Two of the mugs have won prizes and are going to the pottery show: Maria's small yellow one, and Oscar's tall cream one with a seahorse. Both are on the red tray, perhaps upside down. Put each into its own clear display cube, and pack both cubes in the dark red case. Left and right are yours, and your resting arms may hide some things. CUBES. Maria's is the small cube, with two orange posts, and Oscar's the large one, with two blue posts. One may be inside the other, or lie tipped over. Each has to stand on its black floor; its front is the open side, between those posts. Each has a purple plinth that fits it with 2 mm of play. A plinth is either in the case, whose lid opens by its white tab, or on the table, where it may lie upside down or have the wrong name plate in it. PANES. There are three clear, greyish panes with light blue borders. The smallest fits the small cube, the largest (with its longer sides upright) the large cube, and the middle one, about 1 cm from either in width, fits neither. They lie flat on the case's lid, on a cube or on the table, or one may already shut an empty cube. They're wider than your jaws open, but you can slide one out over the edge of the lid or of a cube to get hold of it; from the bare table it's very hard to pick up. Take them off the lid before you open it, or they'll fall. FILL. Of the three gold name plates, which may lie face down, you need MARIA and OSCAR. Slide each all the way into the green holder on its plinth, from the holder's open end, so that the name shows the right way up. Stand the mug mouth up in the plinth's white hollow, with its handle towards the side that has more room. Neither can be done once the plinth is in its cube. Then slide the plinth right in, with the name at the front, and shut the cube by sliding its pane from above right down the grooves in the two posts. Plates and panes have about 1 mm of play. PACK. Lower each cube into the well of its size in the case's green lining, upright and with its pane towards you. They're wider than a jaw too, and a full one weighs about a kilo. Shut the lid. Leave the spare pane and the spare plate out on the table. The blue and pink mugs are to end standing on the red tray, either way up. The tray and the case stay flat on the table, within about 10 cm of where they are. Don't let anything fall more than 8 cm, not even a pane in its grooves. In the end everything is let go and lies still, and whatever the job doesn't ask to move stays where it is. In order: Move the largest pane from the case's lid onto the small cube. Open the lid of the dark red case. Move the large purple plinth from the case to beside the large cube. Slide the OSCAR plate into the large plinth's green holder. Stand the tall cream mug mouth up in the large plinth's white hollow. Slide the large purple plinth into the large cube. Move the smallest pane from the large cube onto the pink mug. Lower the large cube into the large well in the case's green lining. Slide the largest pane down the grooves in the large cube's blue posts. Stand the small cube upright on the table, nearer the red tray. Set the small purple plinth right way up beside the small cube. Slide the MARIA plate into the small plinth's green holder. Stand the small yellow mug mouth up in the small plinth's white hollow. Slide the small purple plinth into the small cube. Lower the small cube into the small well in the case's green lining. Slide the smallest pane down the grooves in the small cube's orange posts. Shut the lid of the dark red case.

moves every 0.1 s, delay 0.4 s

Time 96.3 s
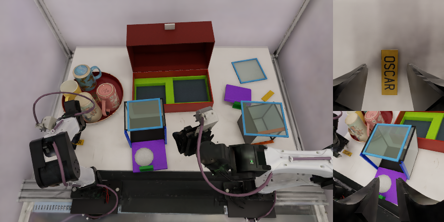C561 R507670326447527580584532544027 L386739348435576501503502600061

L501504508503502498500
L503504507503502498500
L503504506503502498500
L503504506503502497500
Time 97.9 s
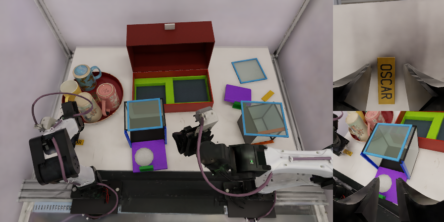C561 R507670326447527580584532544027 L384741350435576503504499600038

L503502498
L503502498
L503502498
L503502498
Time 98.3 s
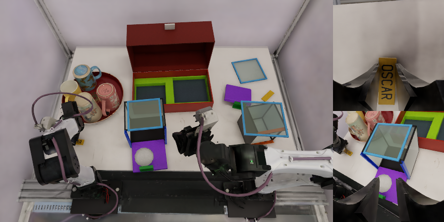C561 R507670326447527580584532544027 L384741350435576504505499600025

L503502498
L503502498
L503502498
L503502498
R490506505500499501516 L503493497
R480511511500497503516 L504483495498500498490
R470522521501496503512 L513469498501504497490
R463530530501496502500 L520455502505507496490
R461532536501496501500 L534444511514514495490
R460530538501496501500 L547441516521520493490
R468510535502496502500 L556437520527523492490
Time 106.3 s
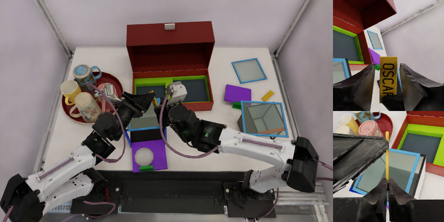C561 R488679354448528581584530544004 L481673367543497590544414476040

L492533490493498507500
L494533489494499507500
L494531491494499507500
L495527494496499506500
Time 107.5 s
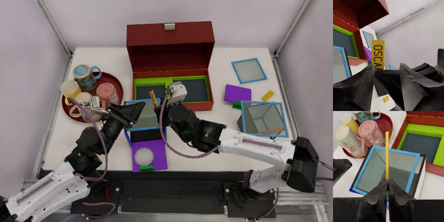C561 R489679354448528581584530544004 L474668355542493590540412474040

L502522501497500505500
L502521501497500505500
L502519501498500505500
L501512500499500504500
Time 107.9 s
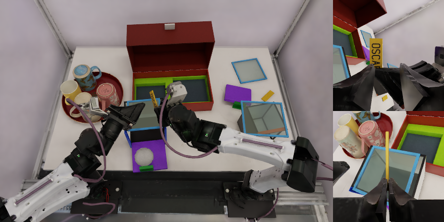C561 R489679354448528581584530544004 L474668354543492590539412473040

L501506500
hold
hold
hold
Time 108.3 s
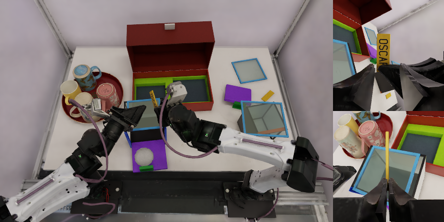C561 R489679354448528581584530544004 L474672354544495590542413475040

hold
hold
hold
L499502497499503507460
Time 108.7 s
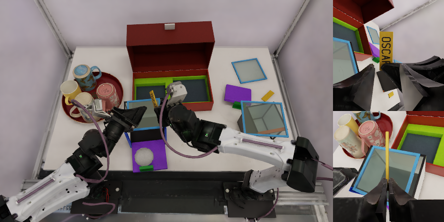C561 R489679354448528581584530544004 L474673354544496590543414475040

L499505494498506515460
L497510490498509526474
L495507486500512533500
L493507484502515539500
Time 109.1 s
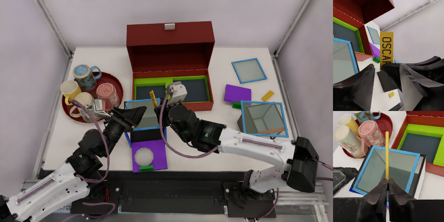C561 R489679354448528581584530544004 L474674354544496590544414475027

L492512482502517545500
L492515480504520547500
L493515479505522548500
L492515479507524547500
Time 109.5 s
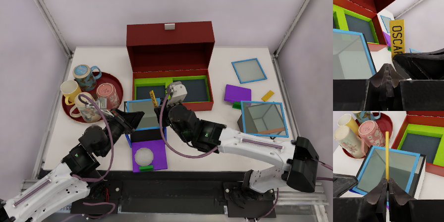C561 R489679354448528581584530544004 L474678351550511586564428473000

L490512480508524546500
L488509482510525545500
L485507485511524544500
L485506486512525543500
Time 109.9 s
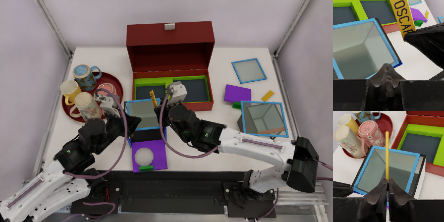C561 R489679354448528581584530544004 L472682347553533578583463458000

L485505486512526542500
L486504486513528541500
L484503488513528540500
L484502489513529539500
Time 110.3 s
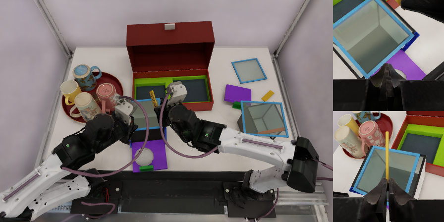C561 R489679354448528581584531544004 L470687343553549569579499439000

L484502490513529538500
L485502490513530537500
L486502490513530536500
L486501490513531536500
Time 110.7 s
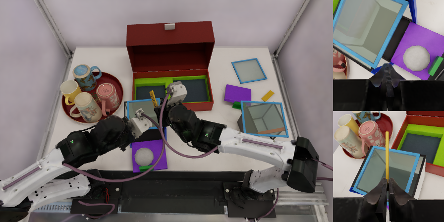C561 R489679354448528581584531544004 L469691338549565558551533421000

L486500491513531535500
L484502491512532535500
L482506491511532537500
L482507491511533537500
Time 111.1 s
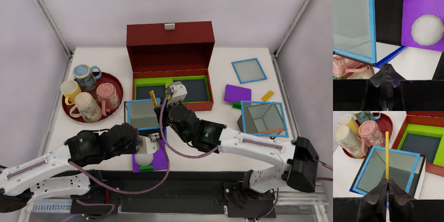C561 R489679354448528581584531544004 L467696332538578550501553415000

L482507491511533537500
L481508492510534537500
R500500499500499499497 L480509492510534537500
R504508485499492496497 L480511492509534538500
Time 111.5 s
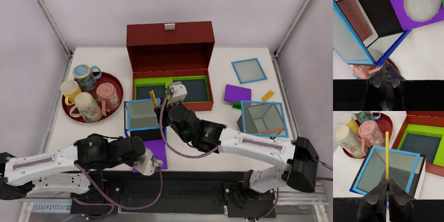C561 R489679354448528581584531544004 L465699328529584546460554426000

R508517471498486492497 L481510492509534538500
R512525453498476487497 L485514490508535535500
R515539442499469482497 L488517489507535533500
R517554435499461477497 L498532485499530518500
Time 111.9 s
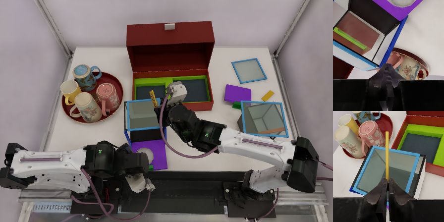C561 R489679354448528581584531544004 L464702324518588545422540453000

R518564431500456474497 L509545483491523505500
R520574437500453473497 L516553488484506488500
R521580444500452473497 L523553492479493475500
R521590455500452473497 L522547497483488477500
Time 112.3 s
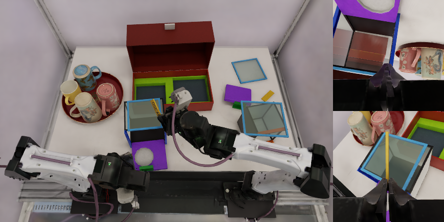C561 R493679343435529570576527560004 L463708319508589545402515488000

R523596463499453472497 L520543498488490484500
R524597468499454474497 L518535497493496492500
R525594468499454475497 L514531498496498496500
R521586472500457479497 L508525499498498498500
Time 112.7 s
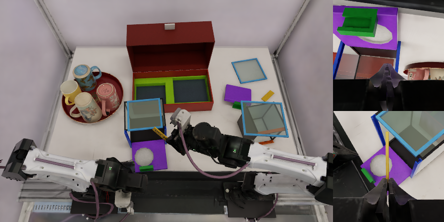C561 R499693327419542541550513585004 L463725317515593535402518493000

R517578475501461483497 L503521499
R505559481500473489497 L500512499498498499500
R495543486500484494497 L498507499
R484523490500492499497 L490507497496498504500
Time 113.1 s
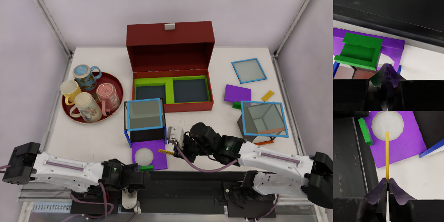C561 R506716322423562512518504598004 L466737316519593530404523488000

R479511492500495502497 L483510495495498507500
R480509494499496501497 L482510495496500508500
R482507497498497501497 L482510495496502508500
R486505499498498501497 L483510495496502508500
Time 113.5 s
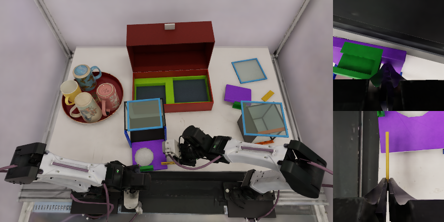C561 R507732320431572496496502600004 L467740317520593531404525488000

R493505498 L483509495496501508500
R497506496 L483509495496500507500
R499506496497498500497 L483509495496500507500
R499506496497499499497 L483509495496499507500
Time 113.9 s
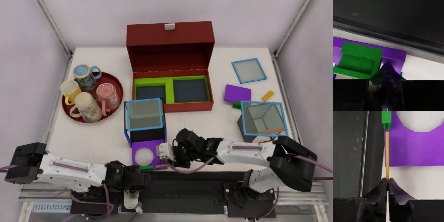C561 R501733318430571494492501600004 L467740317520593531404525489000

R500507496497498499497 L483509495496499507500
R500506495497499499497 L484509495496499507500
R500503496 L483509495496499507500
R499501496 L483509495496499507500
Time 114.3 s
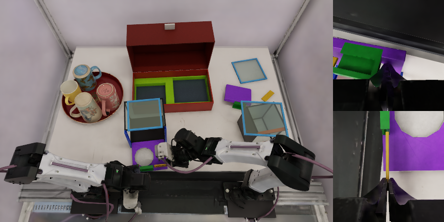C561 R500733319429570494491500600004 L467740317521593531404525490000

R500500497 L484509495496499507500
R500501498 L484509495496499507500
R501501498 L484509495496499507500
R501502499 L484509495496499507500
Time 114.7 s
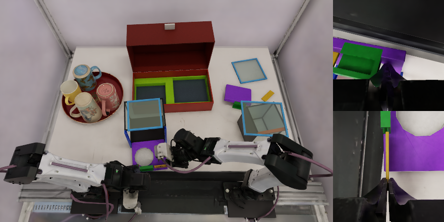C561 R500734318430571492491502600004 L467740317521593531404525490000

R501502499 L484509495496499507500
R501501499 L484509495496499507500
R501501499 L484509495496499507500
L484509495496499507500
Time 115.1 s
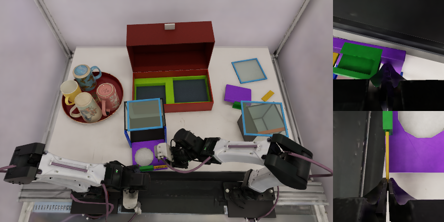C561 R500734318430571491490503599004 L467740317521593531404525490000

L484509495496499507500
R502501500 L484509495496499507500
R502501501 L484509495496499507500
R502501500 L484509495496499507500
R502501500 L484509495496499507500
L484509495496500507500
L484509495496500507500
L484509495496500507500
L484509495496499507500
L484509495496499507500
R501502501 L484509495496499507500
R500503502 L484509495496499507500
R500503501 L484509495496499508500
R500503501 L484509495496499507500
R500503500 L484509495496499507500
R500503501 L484508495496499507500
R500503501 L484509495496499507500
R500503501 L484509495496499507500
R500502501 L484509495496499507500
L484509495496499507500
L484509495496499507500
L484509495496499507500
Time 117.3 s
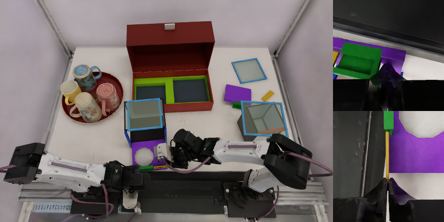C561 R500735318430571491490503599004 L467740317521593531404525490000

L484509495496499507500
L484509495496499508500
R498500500 L484509495496499507500
R495499500 L484509495496499507500
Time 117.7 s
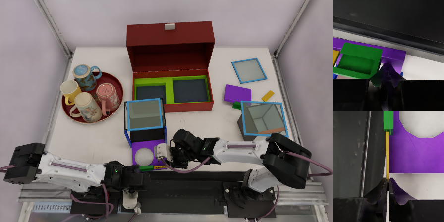C561 R500735318430571491490503599004 L467740317521593531404525490000

R495499500 L484508495496499507500
R495497501 L484509495496499507500
R496497501 L484509495496499507500
R496497501 L484509495496499507500
R496497501 L484509495496499507500
R496497501 L484509495496499507500
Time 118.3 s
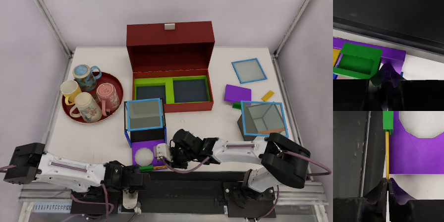C561 R499735318430571491490503599004 L467740317521593531404525490000

R496497501 L484509495496499507500
R497497501 L484509495496499507500
R497497502 L484509495496499507500
R497497502 L484509495496499507500
R497497502 L484509495496499507500
R497497501 L484509495496499507500
R497497501 L484509495496499507500
R497498501 L484509495496499507500
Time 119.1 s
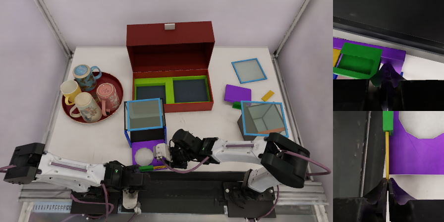C561 R499735318431571491490503599004 L467740317521593531404525490000

R498498502 L484509495496499507500
R498498502 L485509495496499507500
R501498502 L485509495496499507500
R504498501500499500497 L485509495496499507500
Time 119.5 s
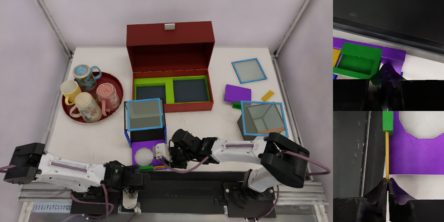C561 R499735318431572491490503599004 L467740317521593531404525491000

R505498501 L485509495496499507500
R505498501 L485509495496499507500
R505498500 L485509495496499507500
R505498500 L485508495496499507500
R505498500 L485508495496499507500
R505498500 L485508495496499507500
R505498500 L485508495496499507500
R505498499 L485508495496499507500
R504499499 L485508495496499507500
R504499497 L485508495496499507500
R503501496 L485508495496499507500
R503502497 L485508495496499507500
R502503497 L485508495496499507500
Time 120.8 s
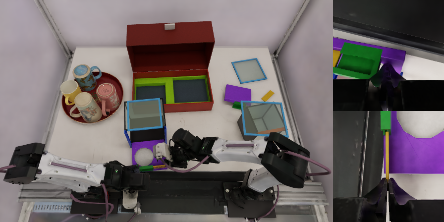C561 R499735318431572492490502600004 L467740317521593531404525491000

R502502498 L485508495496499507500
R501502499 L485508495496499507500
R501502499 L485508495496499507500
R501502499 L485508495496499507500
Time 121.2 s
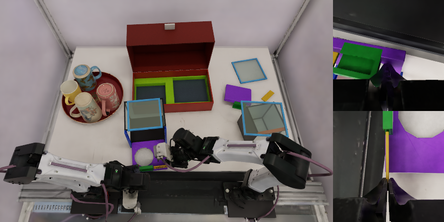C561 R500734318431571490489503599004 L467740317521593531404525491000

R501502499 L485508495496499507500
R501502499 L485508495496499507500
R501502499 L485508495496499507500
R501502499 L485508495496499507500
R501502499 L485508495496499507500
R501502499 L485508495496499507500
R501502499 L485508495496499507500
R501502499 L485508495496499507500
L485508495496499507500
L485508495496499507500
L485508495496499507500
L485508495496499507500
R498499502 L485508495496499507500
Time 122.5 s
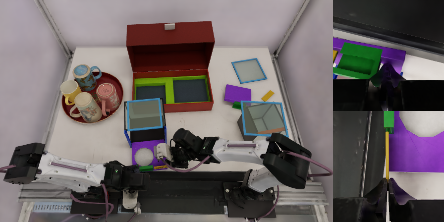C561 R500735318431572490489504599004 L467740317521593531404525491000

R497498503 L485508495496499507500
R497498503 L485508495496499507500
R496498502 L485508495496499507500
R496498502 L485508495496499507500
R497498502 L485508495496499507500
R496498502 L485508495496499507500
R496498502 L485508495496499507500
R496498502 L485508495496499507500
R497498502 L485508495496499507500
R497497503 L485508495496499507500
R497496502 L485508495496499507500
R497497502 L485508495496499507500
L485508495496499506500
L485508495496499507500
R502501499 L485508495496499507500
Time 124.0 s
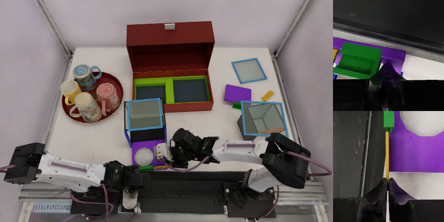C561 R500735318431572490489504599004 L467740317521593531404525491000

R501501500 L485509495496499507500
L485508495496499507500
R498500499 L485508495496499507500
R495500499 L485509495496499507500
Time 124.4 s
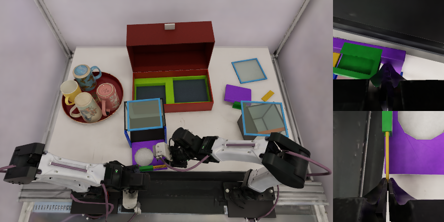C561 R499734318431571490489503599004 L467740317521593531404525491000

R495499499 L485508495496499507500
R496499500 L485508495496499507500
R497498500 L485508495496499507500
R497498500 L485508495496499507500
R497498500 L485508495496499507500
R497498501 L485508495496499507500
R498499501 L485508495496499507500
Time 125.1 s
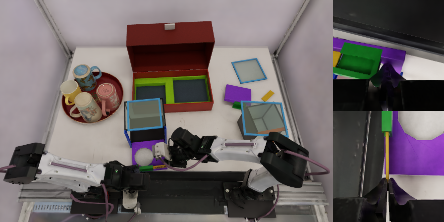C561 R499735318431572490489504599004 L467740317521593531404525491000

R498499501 L485508495496499507500
R498499501 L485508495496499507500
R498499501 L485508495496499507500
R498499501 L485508495496499507500
